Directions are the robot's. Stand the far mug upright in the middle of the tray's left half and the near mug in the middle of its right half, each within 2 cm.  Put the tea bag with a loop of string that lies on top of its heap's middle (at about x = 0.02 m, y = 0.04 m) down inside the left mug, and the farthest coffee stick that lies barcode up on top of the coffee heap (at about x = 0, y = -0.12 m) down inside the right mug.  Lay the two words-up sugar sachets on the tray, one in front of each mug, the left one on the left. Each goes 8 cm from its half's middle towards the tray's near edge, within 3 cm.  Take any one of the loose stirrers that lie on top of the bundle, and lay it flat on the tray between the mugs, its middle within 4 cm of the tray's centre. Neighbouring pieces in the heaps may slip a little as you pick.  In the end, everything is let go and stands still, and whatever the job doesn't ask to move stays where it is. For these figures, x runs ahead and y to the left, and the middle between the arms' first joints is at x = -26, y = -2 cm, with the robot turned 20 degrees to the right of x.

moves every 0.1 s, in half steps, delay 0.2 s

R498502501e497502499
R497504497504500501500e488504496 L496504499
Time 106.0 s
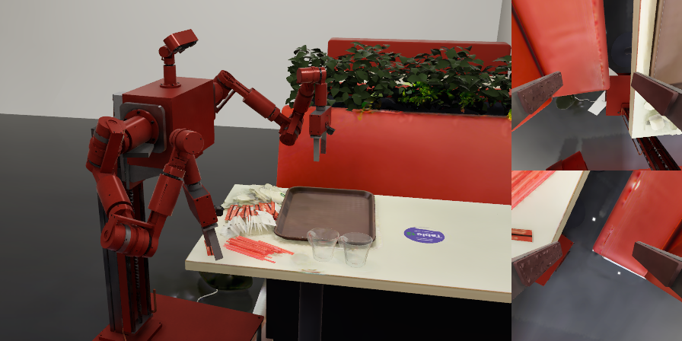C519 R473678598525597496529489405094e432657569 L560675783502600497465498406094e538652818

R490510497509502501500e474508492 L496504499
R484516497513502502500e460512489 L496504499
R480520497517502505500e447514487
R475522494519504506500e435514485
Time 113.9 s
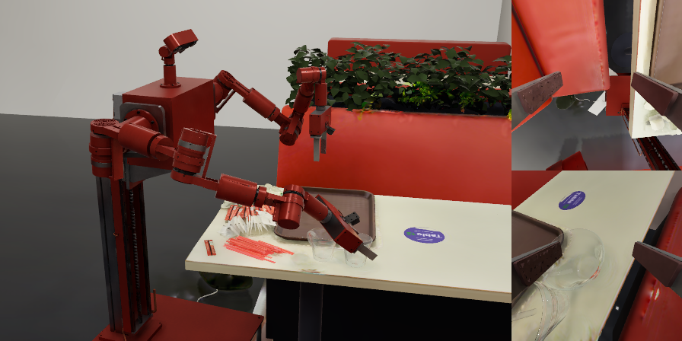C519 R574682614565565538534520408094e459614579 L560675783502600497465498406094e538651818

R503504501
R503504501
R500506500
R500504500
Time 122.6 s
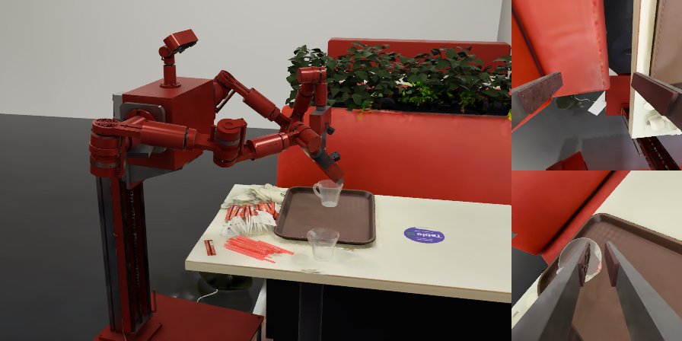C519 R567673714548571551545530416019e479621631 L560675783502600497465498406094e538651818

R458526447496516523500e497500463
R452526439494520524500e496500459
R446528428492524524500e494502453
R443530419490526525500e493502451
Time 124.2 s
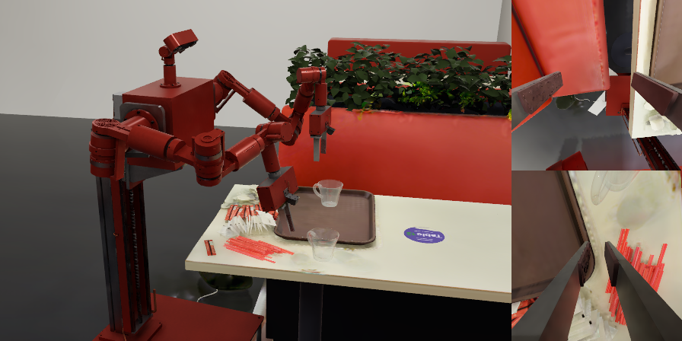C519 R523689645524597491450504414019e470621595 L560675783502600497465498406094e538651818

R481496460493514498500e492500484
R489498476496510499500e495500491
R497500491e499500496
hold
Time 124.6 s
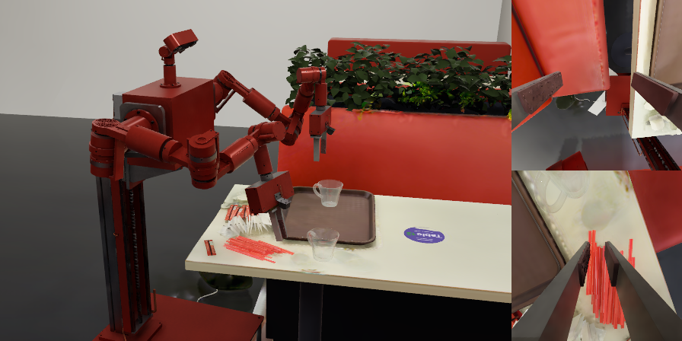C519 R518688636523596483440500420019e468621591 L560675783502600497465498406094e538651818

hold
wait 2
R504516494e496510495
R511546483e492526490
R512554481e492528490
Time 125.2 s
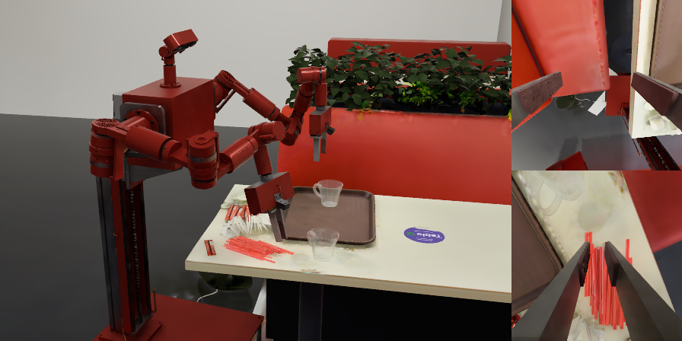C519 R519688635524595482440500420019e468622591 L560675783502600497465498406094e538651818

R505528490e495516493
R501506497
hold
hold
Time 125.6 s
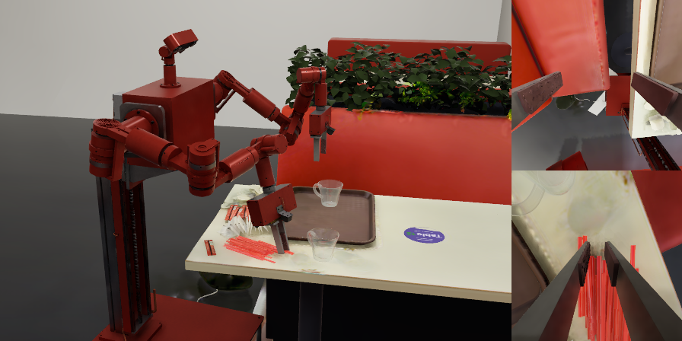C519 R520696633523596482440500420019e467625590 L560675783502600497465498406094e538651818

hold
R495500504e500500500
R487500511e501502502
R485502512e501502502
R491502505e500502500
hold
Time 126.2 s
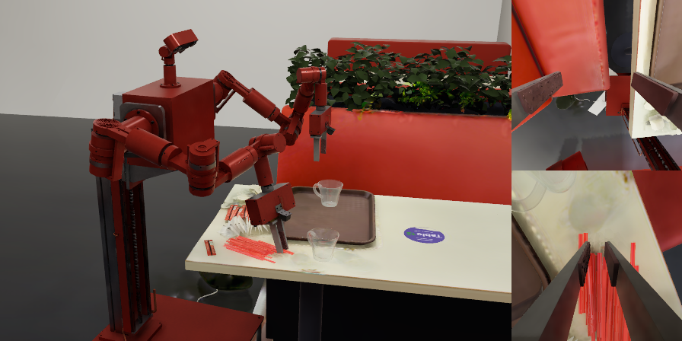C519 R519696634524595482440500420019e467625590 L560675783502600497465498406094e538651818

hold
hold
hold
R500500500500498500495
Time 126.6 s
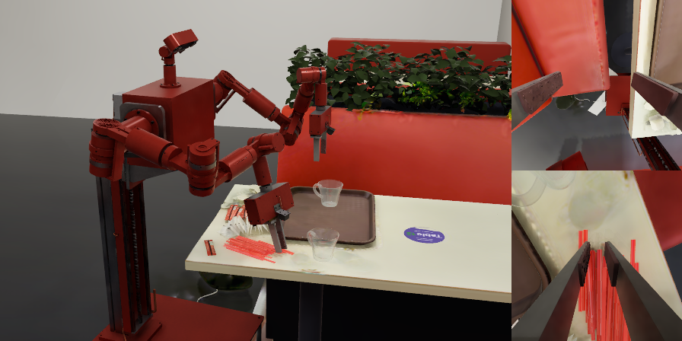C519 R518696634524595482440500420017e467625590 L560675783502600497465498406094e538651818

R500500500500498500495
R501498502500500500495
R500500500500500500495
R500500500500500500495
R500500500500500500495
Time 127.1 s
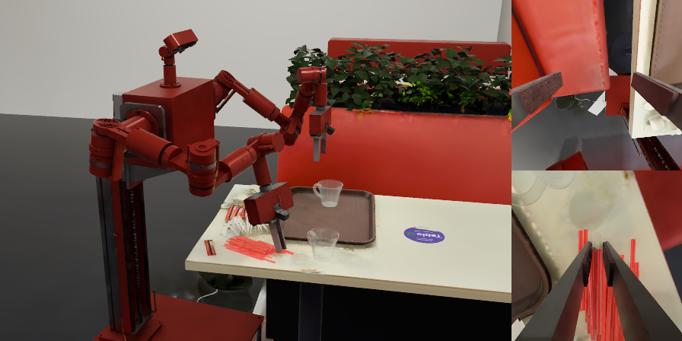C519 R518696634524595482440500420011e467625590 L560675783502600497465498406094e538651818

R500500500500500500495
R500500500500500500495
hold
hold
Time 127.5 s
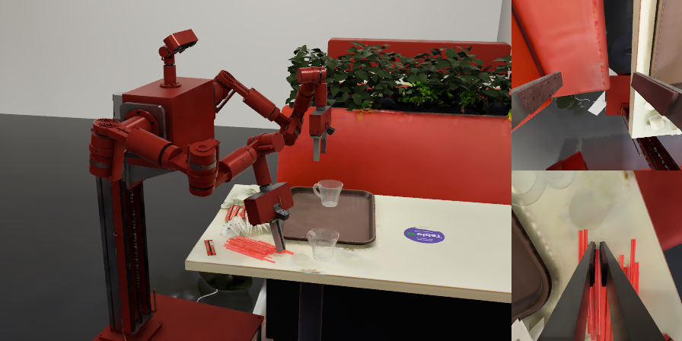C519 R518696634524595482440500420005e467625590 L560675783502600497465498406094e538651818

hold
R500488500500500500507
R500476500
R502472499
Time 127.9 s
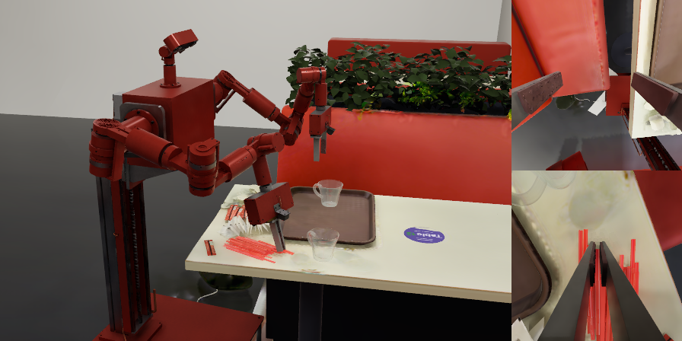C519 R518694634524595482440500420005e467624590 L560675783502600497465498406094e538651818

R502470499
R500470500
R500472500
R500472500
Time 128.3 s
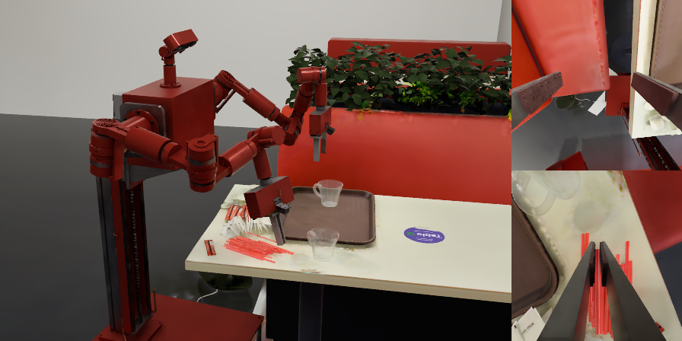C519 R518688634524595482440500420005e467621590 L560675783502600497465498406094e538651818

R501470502
R501472502
R500472500
R500482500
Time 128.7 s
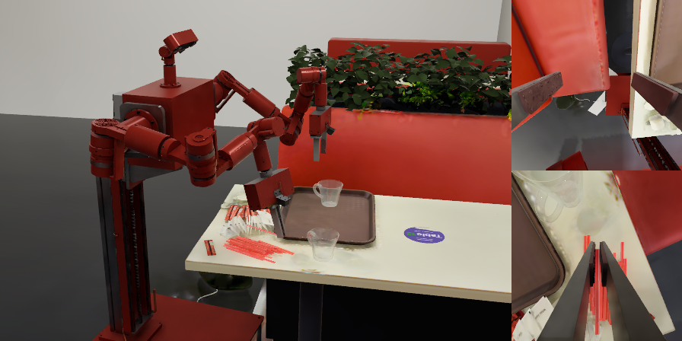C519 R518682634524595482440500420005e468618591 L560675783502600497465498406094e538651818

R500494500
hold
hold
hold
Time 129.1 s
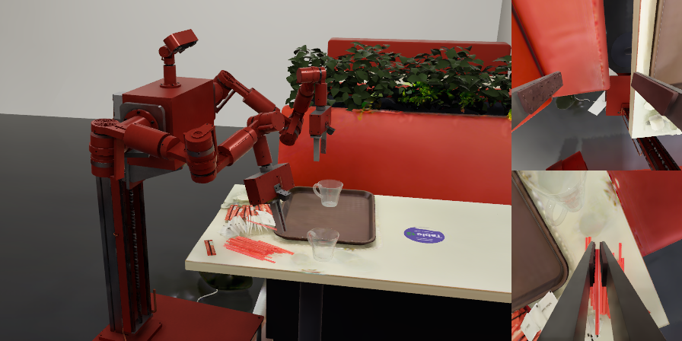C519 R519681634524595482440500420005e468617592 L560675783502600497465498406094e538651818

R515500512503498497500e504504505
R552496543509494490500e513516525
R594490583515490482500e527530552
R624486614521486475500e534542575
R637486631523484475500e534550594
R636490634523486477500e531554608
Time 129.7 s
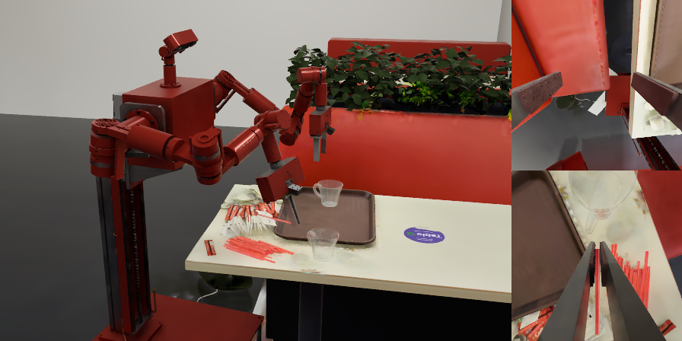C519 R536678650537593494447515417005e472622601 L560675783502600497465498406094e538651818

R621502628520488480500e522552613
R595520615515488484500e511548613
R569534603509488490500e502542606
R543542584505490496500e498530594
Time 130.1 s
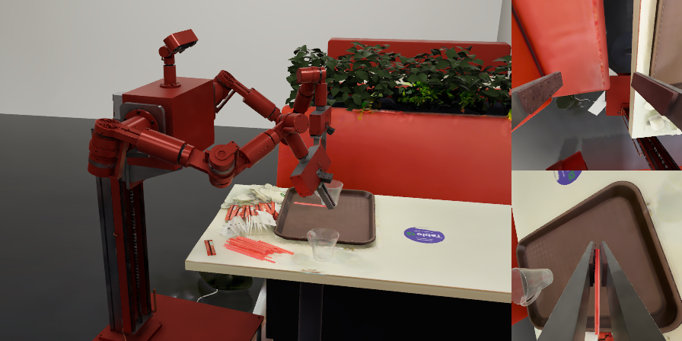C519 R564680678551585512460535415005e477633625 L560675783502600497465498406094e538651818

R521540569504492499500e494522572
R509526542e495512540
R502510518e497504516
R501502504
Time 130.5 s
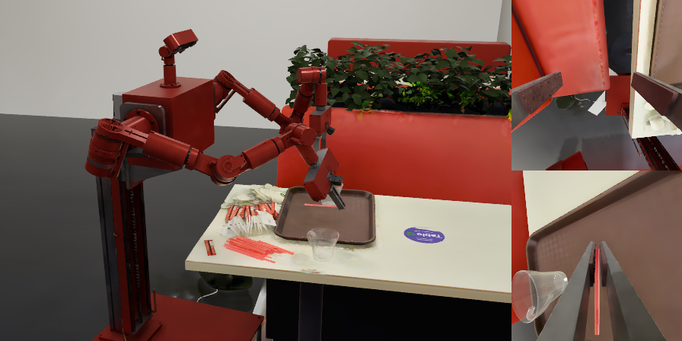C519 R569687690551585516464538415005e477638637 L560675783502600497465498406094e538651818

hold
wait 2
R501514502e497508499
R500542506e492522503
R498548507e492526503
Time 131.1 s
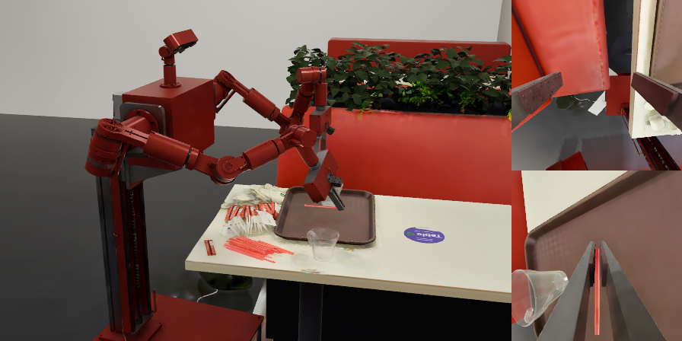C519 R569688690552584516465538415005e476639639 L560675783502600497465498406094e538651818

R497526503e496514499
R498506501
hold
hold
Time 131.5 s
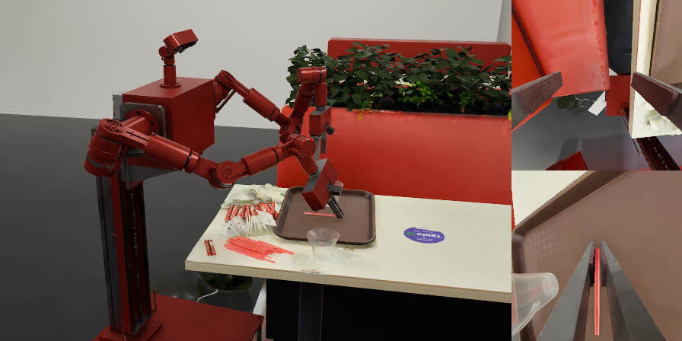C519 R569694691551585516464538414005e475641640 L560675783502600497465498406094e538651818

hold
R500500500500498500528
R500500500500498500528
R500488500500500500514
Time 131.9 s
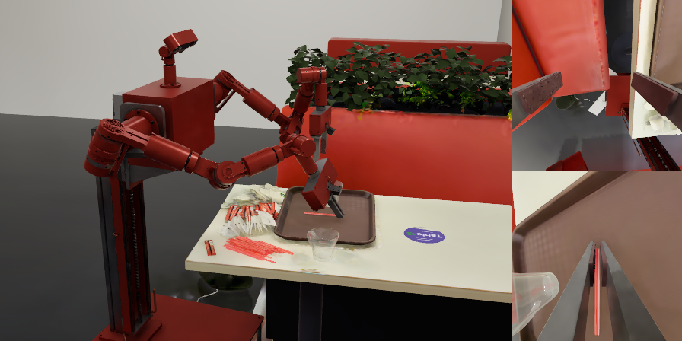C519 R569694691551585516465537414025e475641640 L560675783502600497465498406094e538651818

R500476500
R500470500
R500470500
R500472500e509474488
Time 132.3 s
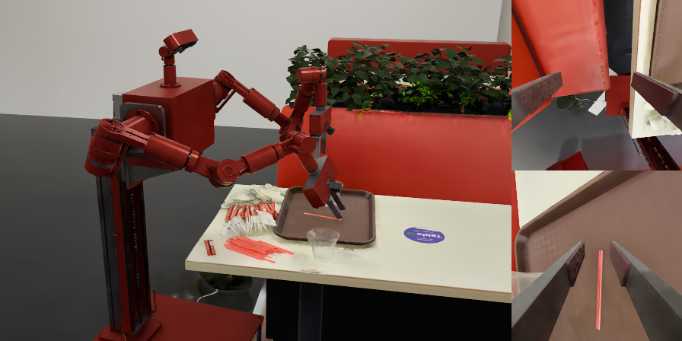C519 R569690690551584516465537414033e476639639 L560675783502600497465498406094e538651818

R500484500e507480489
R503494501
hold
hold
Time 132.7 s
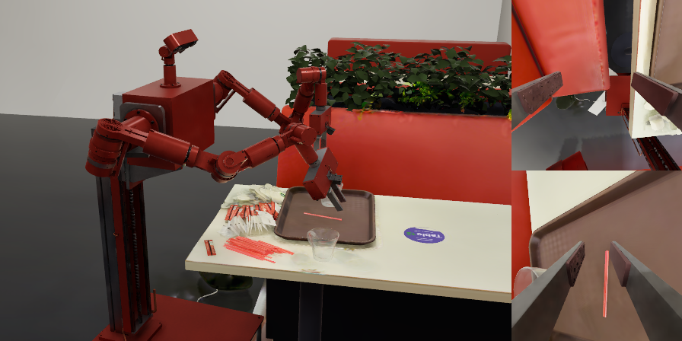C519 R569686691551584516465538414033e477636638 L560675783502600497465498406094e538651818

hold
R499498498e499504496
R497494492500496500500e500506494
R495490487498490501500e498510490
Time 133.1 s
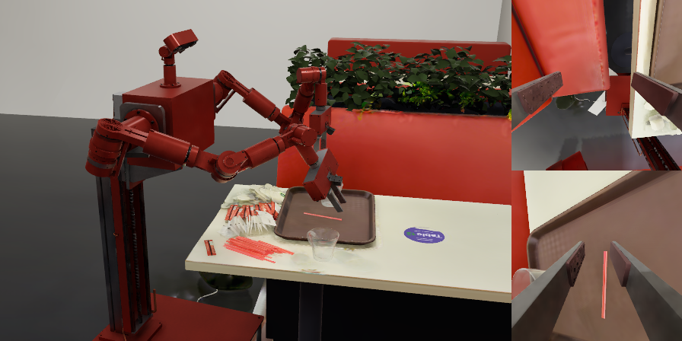C519 R569686691552584517466538414033e477636638 L560675783502600497465498406094e538651818

R494486477496486501500e498512488
R493480469496484501500e498516484
R493478456498482501500e497518480
R493476445498482501500e496522478
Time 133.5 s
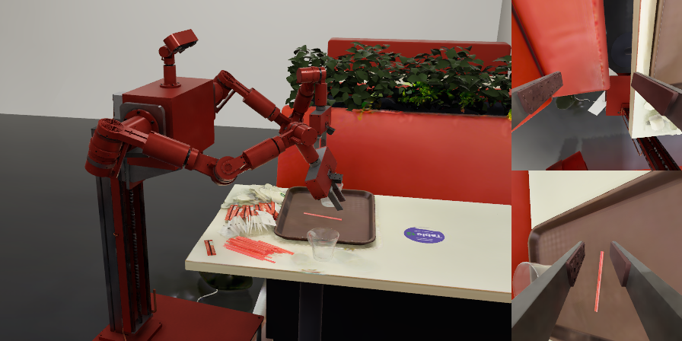C519 R568682687549585519474536410033e477638636 L560675783502600497465498406094e538651818

R492474431496480499500e496522476
R490474419495480498500e493524475
R486476407495480498500e492526471
R483480400495480498500e492524471
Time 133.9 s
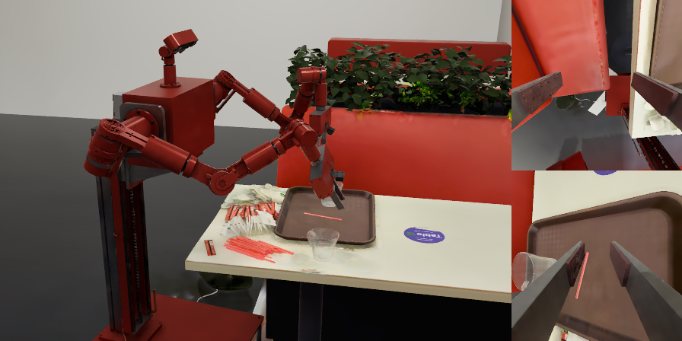C519 R566676671547585525491532406033e475644630 L560675783502600497465498406094e538651818

R480482392494482496500e490524472
R474488386492484496500e489526470
R467492386492486496500e489524470
R465494391494488496500e487524471
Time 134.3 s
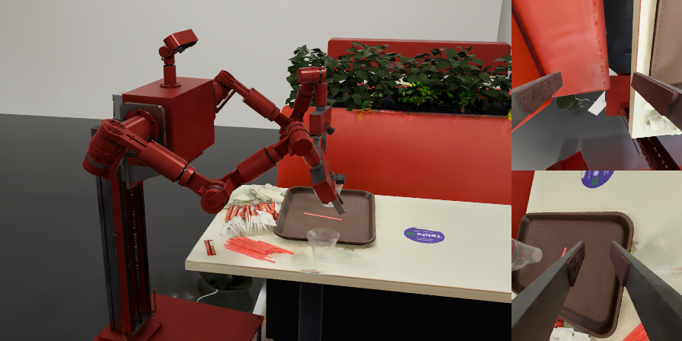C519 R562672651546585527505528404033e474648625 L560675783502600497465498406094e538651818

R463500398494490496500e488522472
R462502407492492496500e487520477
R462504420493492498500e491516480
R468504435496494499500e492512484
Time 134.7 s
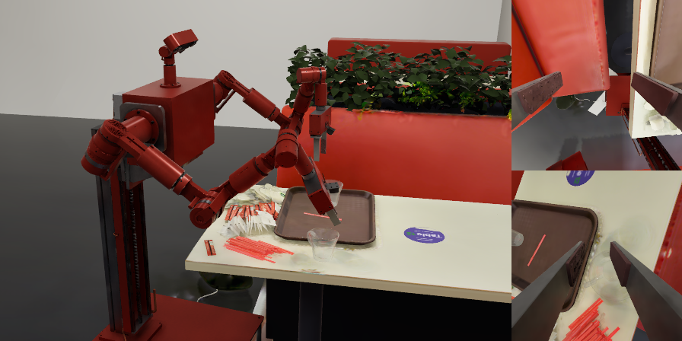C519 R553672628546585526515522403033e471653619 L560675783502600497465498406094e538651818

R476504451497496499500e493510488
R486502473e495508493
R494500489e497504497
hold
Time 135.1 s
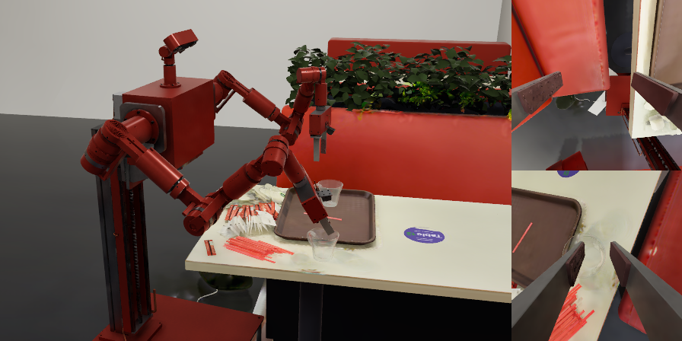C519 R549672620546585526518520404033e470654617 L560675783502600497465498406094e538651818

hold
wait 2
L500500494e501498497
L496502472497496503500e502498487
L492506443493492505500e503498473
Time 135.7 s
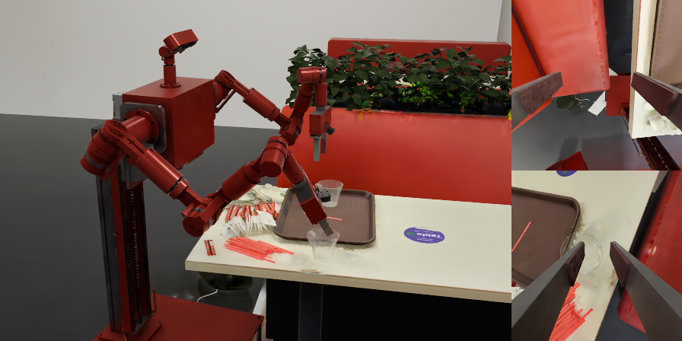C519 R549672620546585526518520404033e470654617 L560675783502600498465498406094e538651817

L485508416492490507500e505496460
L474508394493488509500e504492447
L465508374491484510500e503490437
L455508363490480512500e500488430
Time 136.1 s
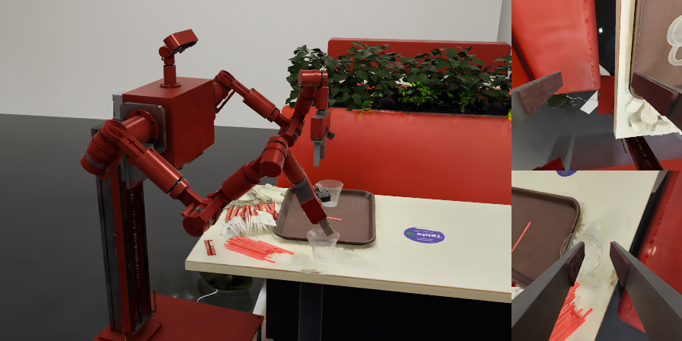C519 R549672619546585526518520404033e470654617 L557677767497600492474492404094e538651809

L442506357492480513500e498484424
L430504355495478515500e495480421
L422502356495478517500e492476418
L414500363497476516500e488474419
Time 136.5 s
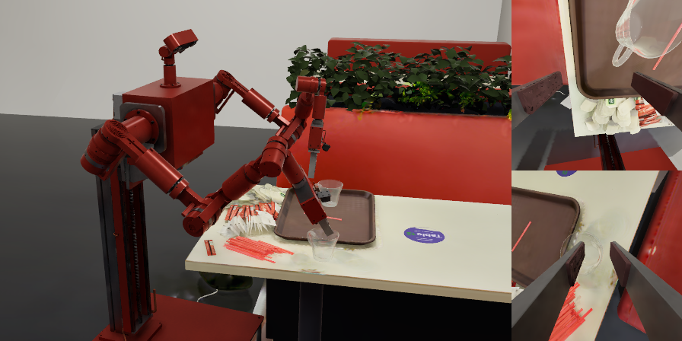C519 R549672619546585526518520404033e470654617 L545678736489598485491484402094e538648794

L409500373500476513500e484472421
L409500384502476510500e479470425
L414500397502476510500e477472432
L419500412503478509500e478472440
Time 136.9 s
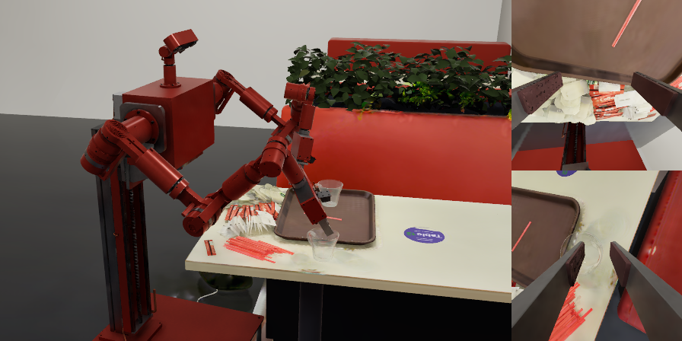C519 R549672619546585526518520404033e470654617 L526679709482597481512483402094e535642778

L429502428503482508500e479474448
L442500445502486506500e481480460
L456500461501488504500e485486469
L475500477501494502500e491490482
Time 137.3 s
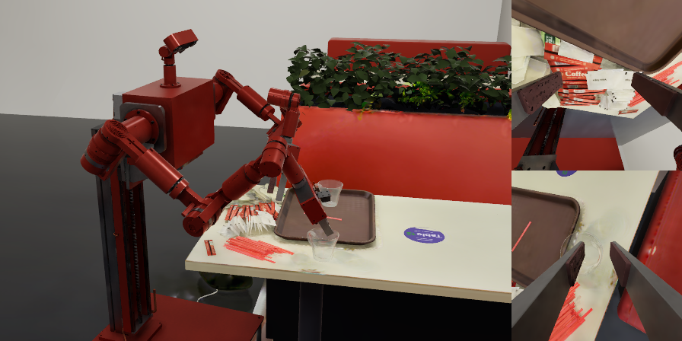C519 R549672619546585526518520404033e470654617 L511679693478596480527487405094e531638768

L490500491e497496492
hold
hold
hold
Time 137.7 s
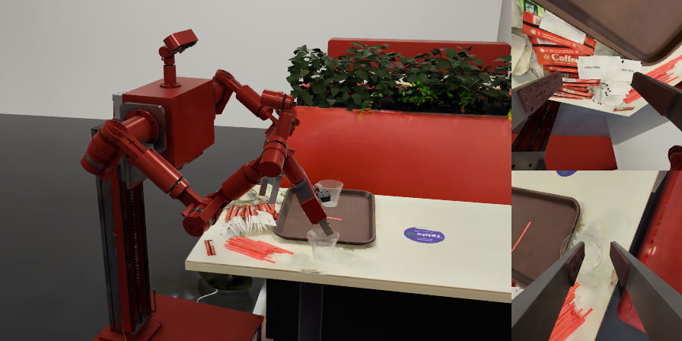C519 R549672619546585526518520404033e470654617 L508679690478595480530487405094e529636765

hold
L501500502500500500471
L500500500500500500471
L500500500500500500485
Le492510495
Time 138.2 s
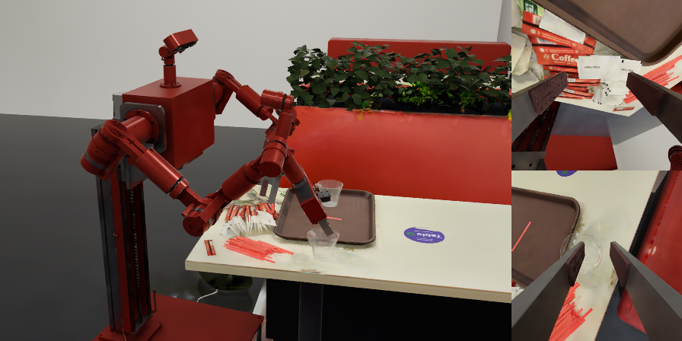C519 R549672619546585526518520404033e470654617 L508679690478595480530487405069e529636765

Le494510494
hold
hold
L497526499e494518502
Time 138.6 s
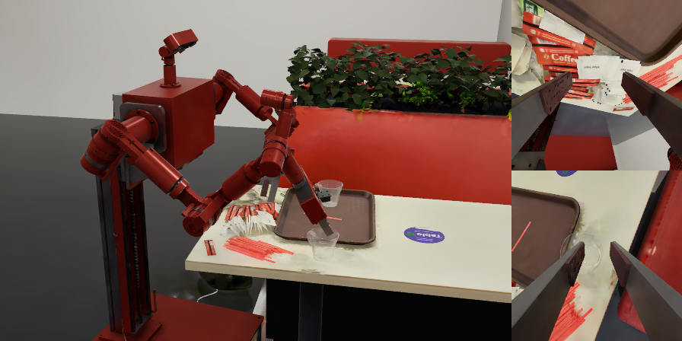C519 R549672619546585526518520404033e470654617 L508679690478596480530487405066e529638764

L487578498500502500500e489548510
L481588500500504500500e488554513
L490546502e491528505
L498510501
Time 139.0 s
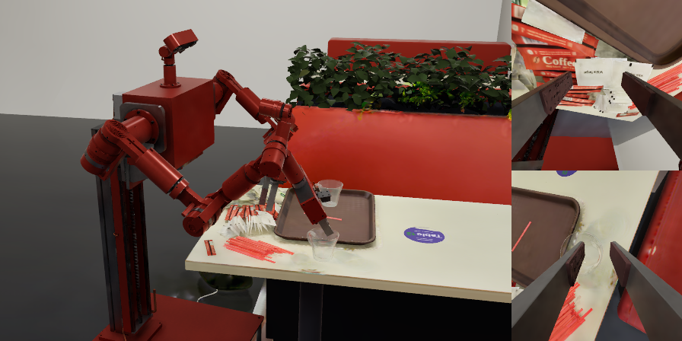C519 R549672619546585526518520404033e470654617 L505691690478596481528488405066e528642766

hold
hold
hold
L500500500500500500483
L500500500500500500483
